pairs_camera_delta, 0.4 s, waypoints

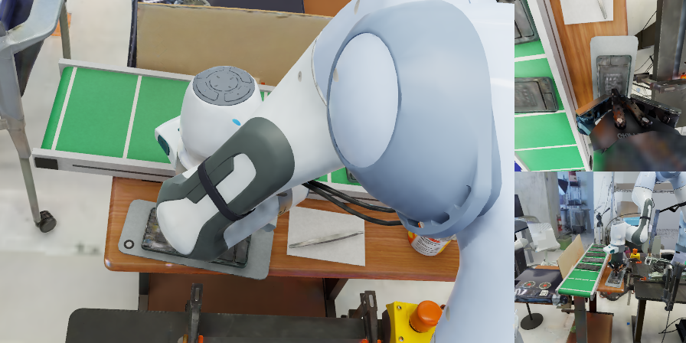R -90 95 977, -15 56 82, -13 81 -58, 0. Camera 893, 15 -55 -82

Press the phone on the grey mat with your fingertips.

position x=+1 y=+14 z=+7 rotation rx=+0.1 ry=+0.0 rz=+0.0 grip=-1
